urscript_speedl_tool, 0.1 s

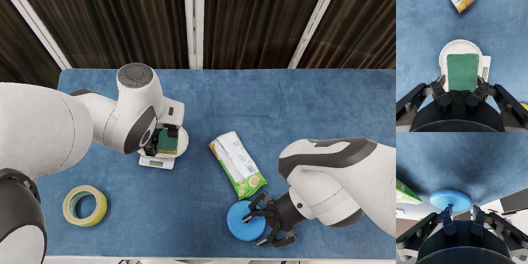R 148 821 68, -62 71 -34, 53 5 -85, 56. L -123 813 328, 0 100 0, -12 0 -99, 80. Camera 848, 0 92 39, 100 0 0

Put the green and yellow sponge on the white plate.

speedl(in_tool([0.003, 0.001, -0.003, 0.00, 0.00, 0.00]), a=5) # right
rq_move(95) # right
speedl(in_tool([-0.003, 0.003, -0.135, 0.00, 0.00, 0.00]), a=5) # left
rq_move(15) # left
